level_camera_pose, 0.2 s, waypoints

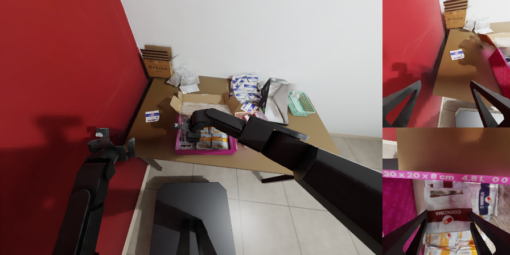R 4 576 280, -22 98 1, -1 -1 100, 74. L -290 442 193, -13 52 85, 99 15 6, 99. Base. Camera 637, 1 87 50, 100 -2 0
R501644320478598501499499600074 L427611298487552585599515506099 B500500500

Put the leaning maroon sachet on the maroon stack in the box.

R500648319479598501499499600069 L428611298487552585599515506099
